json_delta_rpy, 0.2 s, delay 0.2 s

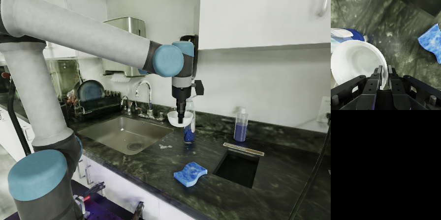R 466 -145 182, 21 13 -97, -84 -49 -24, 9. Camera -109 -457 410, 79 54 -28, 56 -83 -1

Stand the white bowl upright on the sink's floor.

{"arm": {"position": {"x": -0.7, "y": 2.4, "z": 1.0}, "grip": 0.01}}
